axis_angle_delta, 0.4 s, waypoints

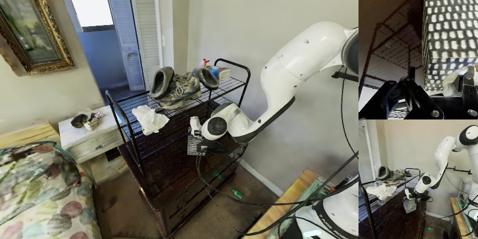R 571 69 118, 49 -38 -79, 61 79 0, 58. Camera 165 524 742, 63 -42 -65, -55 -83 0

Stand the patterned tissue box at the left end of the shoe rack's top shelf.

position: -0.2 0.0 0.1; rotation: 0.89 0.27 0.37 0.3; gripper: 5.7
